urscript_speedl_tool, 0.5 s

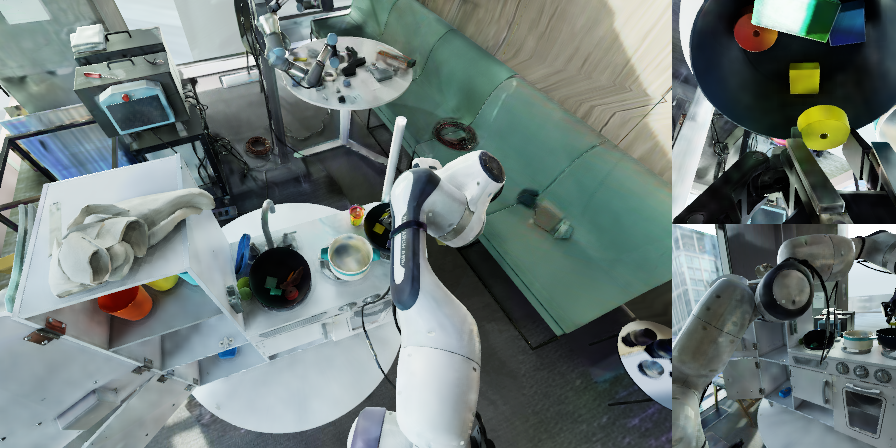R 144 695 502, -39 87 30, -58 2 -82, 36. Camera 1284, 0 82 57, 100 0 0

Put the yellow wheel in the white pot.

speedl(in_tool([0.002, 0.000, 0.004, -0.01, 0.00, -0.01]), a=5)
rq_move(254)
